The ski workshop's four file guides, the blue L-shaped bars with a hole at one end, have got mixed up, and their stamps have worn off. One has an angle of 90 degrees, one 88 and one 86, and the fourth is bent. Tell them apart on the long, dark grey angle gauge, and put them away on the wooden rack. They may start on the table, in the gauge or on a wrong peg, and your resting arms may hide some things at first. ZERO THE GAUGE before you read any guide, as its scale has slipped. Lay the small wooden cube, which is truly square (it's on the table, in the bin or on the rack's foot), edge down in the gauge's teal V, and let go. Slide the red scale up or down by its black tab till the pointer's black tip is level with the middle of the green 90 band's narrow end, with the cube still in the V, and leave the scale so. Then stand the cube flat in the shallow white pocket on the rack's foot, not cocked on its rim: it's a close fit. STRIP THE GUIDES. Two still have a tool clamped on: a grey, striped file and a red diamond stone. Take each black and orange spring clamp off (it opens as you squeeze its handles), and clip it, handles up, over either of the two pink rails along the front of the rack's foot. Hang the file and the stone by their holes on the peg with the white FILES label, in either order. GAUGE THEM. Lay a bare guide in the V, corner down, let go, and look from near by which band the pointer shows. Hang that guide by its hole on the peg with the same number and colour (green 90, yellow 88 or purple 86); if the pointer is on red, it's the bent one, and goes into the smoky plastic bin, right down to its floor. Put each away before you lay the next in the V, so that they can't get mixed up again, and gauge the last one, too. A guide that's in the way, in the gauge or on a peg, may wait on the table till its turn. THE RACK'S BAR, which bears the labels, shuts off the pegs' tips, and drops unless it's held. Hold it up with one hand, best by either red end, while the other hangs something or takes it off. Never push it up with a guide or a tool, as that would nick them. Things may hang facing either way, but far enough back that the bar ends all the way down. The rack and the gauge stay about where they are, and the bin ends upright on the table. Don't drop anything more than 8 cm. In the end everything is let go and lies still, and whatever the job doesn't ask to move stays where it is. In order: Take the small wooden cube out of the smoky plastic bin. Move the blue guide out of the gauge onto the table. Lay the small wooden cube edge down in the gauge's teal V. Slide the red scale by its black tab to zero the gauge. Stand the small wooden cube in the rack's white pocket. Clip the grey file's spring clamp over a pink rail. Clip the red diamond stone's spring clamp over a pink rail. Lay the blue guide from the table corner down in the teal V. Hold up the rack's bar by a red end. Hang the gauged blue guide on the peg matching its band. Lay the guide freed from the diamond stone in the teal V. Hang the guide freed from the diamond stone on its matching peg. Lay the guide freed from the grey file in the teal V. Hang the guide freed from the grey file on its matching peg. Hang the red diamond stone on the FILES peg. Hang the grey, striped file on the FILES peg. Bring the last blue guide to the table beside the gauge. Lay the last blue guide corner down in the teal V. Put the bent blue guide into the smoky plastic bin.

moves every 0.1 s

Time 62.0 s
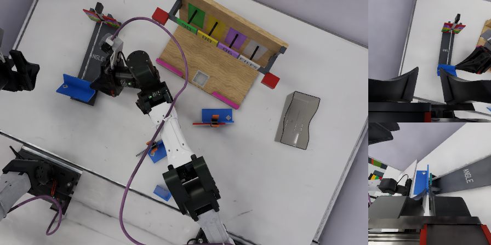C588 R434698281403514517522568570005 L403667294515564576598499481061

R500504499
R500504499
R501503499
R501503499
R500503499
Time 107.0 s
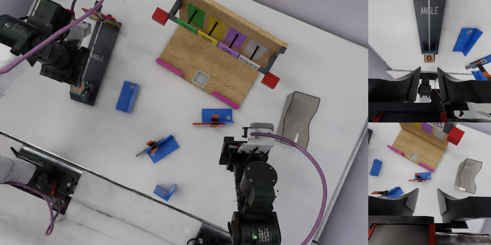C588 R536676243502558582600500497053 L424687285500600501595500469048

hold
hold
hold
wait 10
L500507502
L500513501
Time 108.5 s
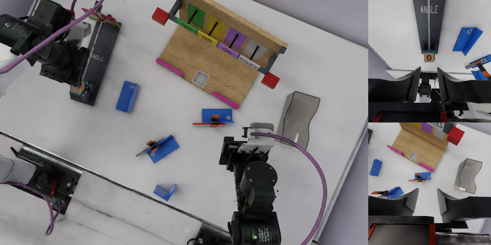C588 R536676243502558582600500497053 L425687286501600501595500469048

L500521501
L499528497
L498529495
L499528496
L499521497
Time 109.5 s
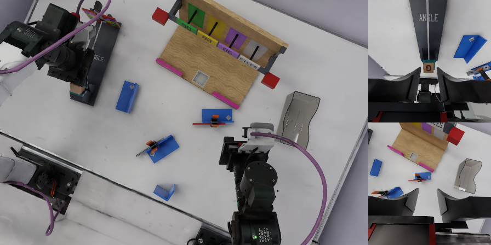C588 R536676243502558582600500497053 L425695287502600503595499469048

L497508493497500502500
L498505496
L499502498
hold
hold
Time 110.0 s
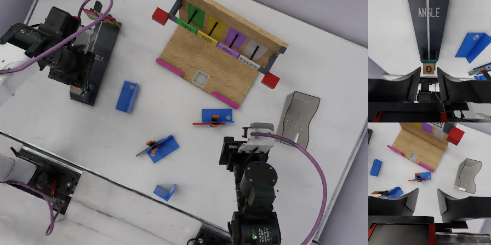C588 R536676243502558582600500497053 L425697285500600501595500469048

hold
hold
L500499500500500500460
L500499500500500500460
L500499500500500500464
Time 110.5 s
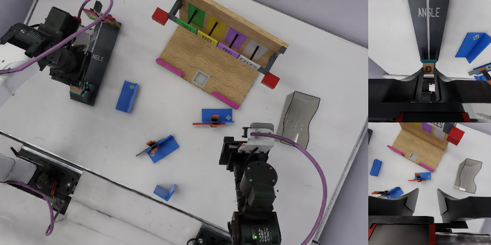C588 R536676243502558582600500497053 L425697285500600501595500469029

L500499500500500500472
L500499500500500500472
L500499500500500500472
hold
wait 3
L500491500
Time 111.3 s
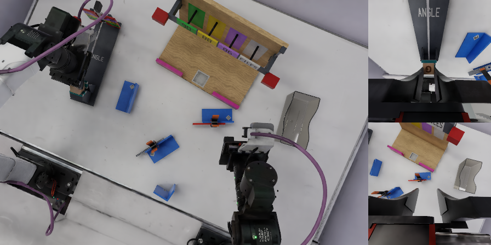C588 R536676243502558582600500497053 L425697285500600501595500469029

L500482500
L502475500501500499490
L505469502503500499490
L511470502505501497490
L516471502507502496490
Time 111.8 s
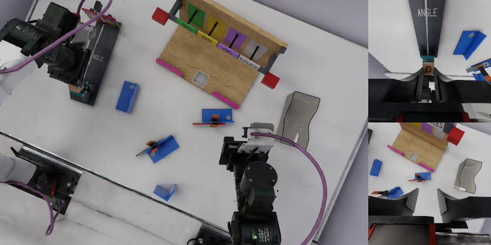C588 R536676243502558582600500497053 L426692285501600501595500468029

L528470503512503494490
L539470505517503492490
L559475509520503491490
L574480515523503489490
L585489520523501488490
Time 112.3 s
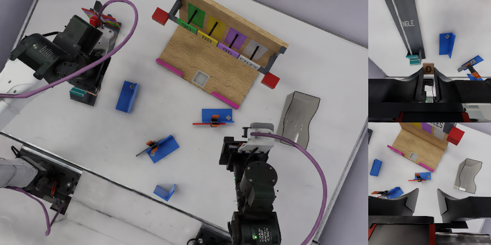C588 R536676243502558582600500497053 L444686283508599515591499459029

L590496523522500488490
L591502525520498488490
L592505526520498489490
L593503526520498488490
L594499527521498487490
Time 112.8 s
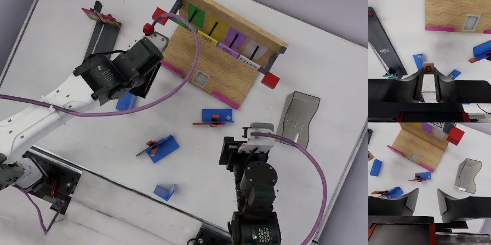C588 R536676243502558582600500497053 L476690285518593532588499453029

L592499526522498486490
L588501526522498486490
L576506524523499487490
L567508523523500486490
L553506522521499487490
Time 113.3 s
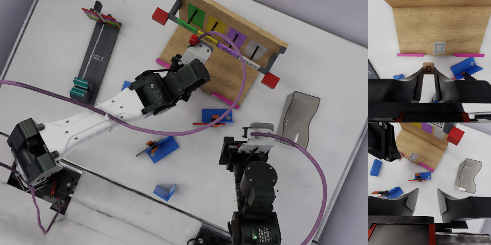C588 R536676243502558582600500497053 L504697287528583548586500449029

L545503522519499487490
L533505520516499489490
L524510518513499492490
L517515515509499494490
L514516514508499496490
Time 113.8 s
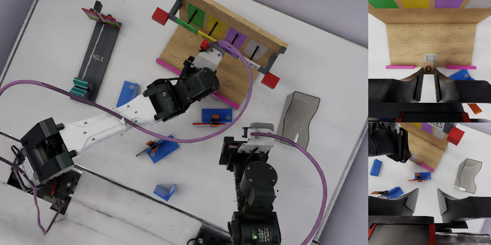C588 R536676243502558582600500497053 L513702290535575557586499449029

L511514512506499496490
L509511510506500497490
L508505509505500497490
L507500509505500497490
L507498508505500497490
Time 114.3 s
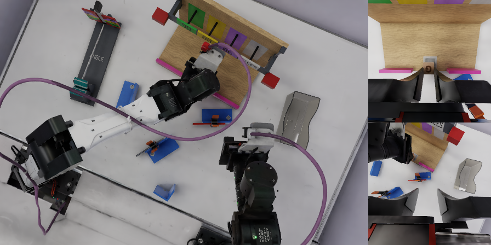C588 R536676243502558582600500497053 L514706291535573558586499449029

L506498508505500498490
L505498507505500498490
L504499507504500499490
L504499506504500499490
L503500504
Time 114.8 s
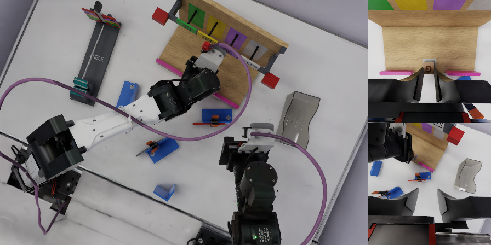C588 R536676243502558582600500497053 L515706292536571560586499449029

L502500502
hold
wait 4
L499502500
L500504500
L501505499
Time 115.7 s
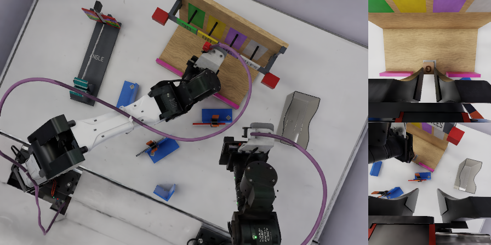C588 R536676243502558582600500497053 L515706293536570561586500449029

L502506500
L502506500
L501504500
hold
hold
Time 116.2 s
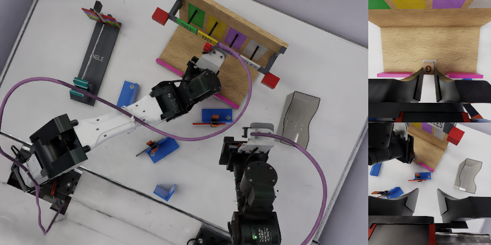C588 R536676243502558582600500497053 L516708292536571561586500449029

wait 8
L500501500
L501503500
L500503500
L500502500
hold
hold
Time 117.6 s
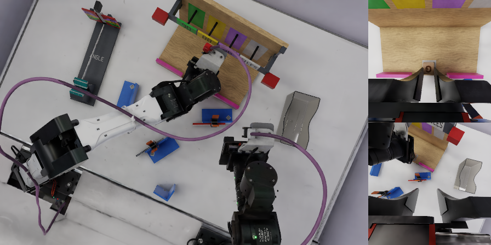C588 R536676243502558582600500497053 L516708293536570561586500449029

hold
L501501500500500500522
L501501500500500500522
L500501500500500500521
hold
hold
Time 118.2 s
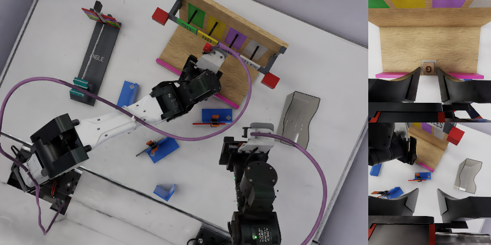C588 R536676243502558582600500497053 L516708293536570561586500449050

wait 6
L500491500
L500482500
L500473499
L500463499
L500456497500501499500
L498452493
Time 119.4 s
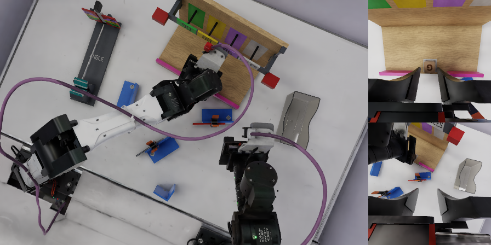C588 R536676243502558582600500497053 L515707292534572560586502449050

L492452484499503498500
L489450477499504498500
L480447462497507499500
L470450449495509502500
L462452438493512504500
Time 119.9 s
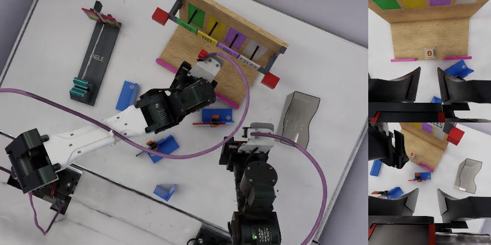C588 R536676243502558582600500497053 L509693281537574557583502444050

L458451433492513505500
L455455430491514506500
L452460429490514507500
L450479431489517510500
L449496434487519513500
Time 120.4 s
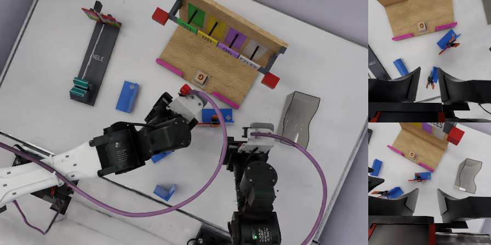C588 R536676243502558582600500497053 L495679257542580544572500430050

L453511443487518514500
L459517451488518514500
L468514462490515510500
L475508470492513507500
L484500481494509504500
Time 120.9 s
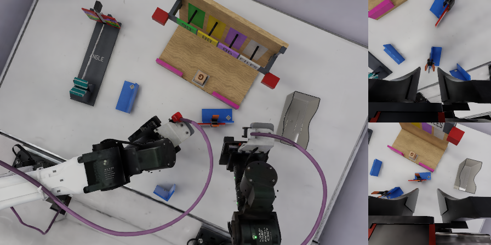C588 R536676243502558582600500497053 L483686242536589528559501419050

L490494488496506501500
L493493492497504501500
L493493494498503501500
L493493494498503501500
L493493494498503500500
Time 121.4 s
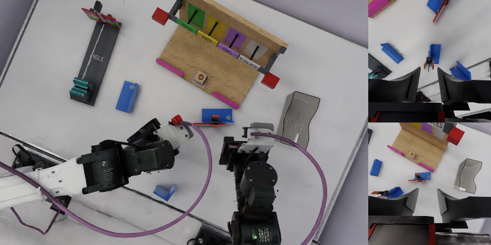C588 R536676243502558582600500497053 L482686241535590525557500418050

L494493495
L496494497
L497498498
L498502499
L500503500
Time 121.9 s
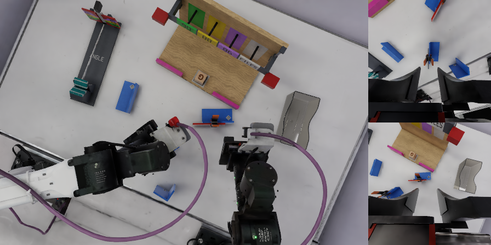C588 R536676243502558582600500497053 L481684239537590523555499417050

L500503500
L501503501
L501503501
L501502501
L501502501
L501502501
L501502501
L501502501
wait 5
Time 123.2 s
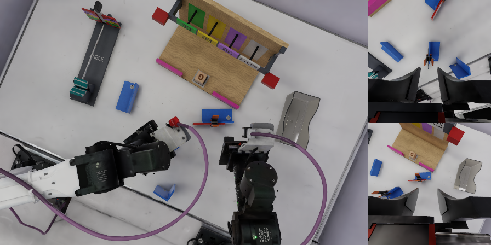C588 R536676243502558582600500497053 L481685239536590523555499417050

hold
hold
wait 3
L500505500
L500511500
L499518500501500501500
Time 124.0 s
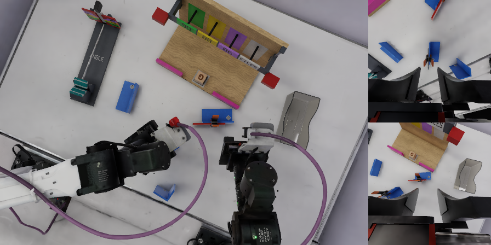C588 R536676243502558582600500497053 L481687239536590523555499417050

L500521501
L502521501502501500500
L504520502
L505517502503501498500
L505515502503501498500
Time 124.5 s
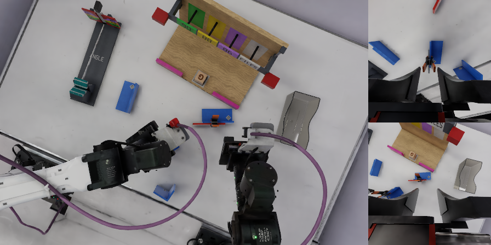C588 R536676243502558582600500497053 L480696239534591523555500416050

L505509502503501498500
L505503502502501498500
L504499502
L503498501
L502498501
